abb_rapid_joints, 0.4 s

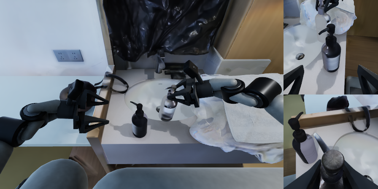R joints 7 64 4 -149 40 32 -43, 427 -52 175, 23 86 -46, 97 -25 1, 30. L joints 45 58 54 -142 51 13 -77, 355 179 166, 17 -94 -30, -98 -18 -1, 81. Torso joints 648. Base. Camera 65 59 538, 70 0 -71, 0 -100 0
T_ROB_R: MoveAbsJ [7.4,64.1,3.9,-149.2,40.1,32.5,-43.4], vmax, fine, tool0;
T_ROB_R: g_MoveTo 29.6;
T_ROB_L: MoveAbsJ [45.2,57.8,53.7,-141.9,50.9,12.7,-76.9], vmax, fine, tool0;
T_ROB_L: g_MoveTo 80.6;
Set_torso [648.2];
Set_base [0.0,0.0,0.0];

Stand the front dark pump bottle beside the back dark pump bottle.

T_ROB_R: MoveAbsJ [7.2,74.6,0.2,-149.3,42.4,21.4,-44.8], vmax, fine, tool0;
T_ROB_R: g_MoveTo 0.0;
T_ROB_L: g_MoveTo 81.2;
